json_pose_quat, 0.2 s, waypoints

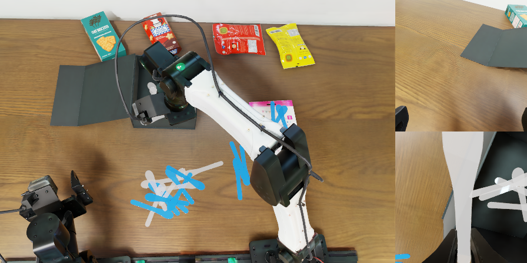R 371 16 135, 12 8 -99, 95 26 14, 11. L 211 304 135, 89 25 -39, 30 -95 8, 90. Camera 31 45 924, 33 -10 -94, -11 -99 7
{"right": {"position": [0.371, 0.016, 0.135], "rotation": [0.022, 0.603, 0.795, 0.069], "gripper": 0.011}, "left": {"position": [0.211, 0.304, 0.135], "rotation": [0.051, -0.821, -0.149, -0.549], "gripper": 0.090}}

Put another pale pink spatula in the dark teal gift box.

{"right": {"position": [0.415, 0.014, 0.115], "rotation": [0.026, 0.646, 0.760, 0.068], "gripper": 0.000}}
